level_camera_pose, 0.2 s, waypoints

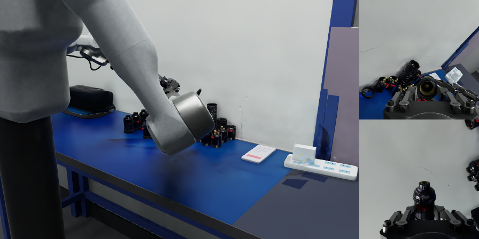R -47 272 1269, -10 -9 99, -46 89 4, 34. L -71 258 1278, 89 42 -16, 12 -56 -82, 39. Camera 475, 0 31 95, 100 0 0
R488568567490491599454589504034 L482564569589542484512444418039

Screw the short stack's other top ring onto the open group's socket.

R488568567489491599454589503020 L482565569590542486513445418027
